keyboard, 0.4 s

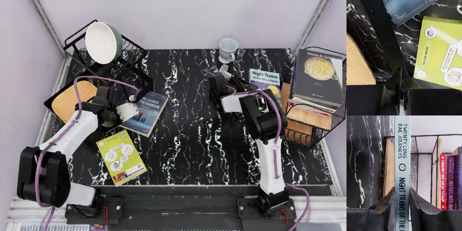R 325 880 641, 82 16 55, 22 -98 -3, 19. L -267 881 465, 3 92 38, 49 32 -81, 0. Camera 975, -1 86 50, 100 1 0

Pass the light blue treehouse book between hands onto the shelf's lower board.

R> d44 f5 s17 e7 x19
